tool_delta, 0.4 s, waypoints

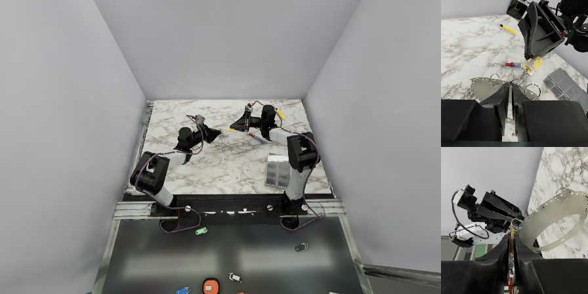R 68 750 560, -98 7 17, 10 98 16, 3. L -11 767 535, 79 0 61, 55 -43 -71, 3. Camera 952, 0 87 50, 100 0 0

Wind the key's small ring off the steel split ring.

R501499502500499500497 L498501499497514483497
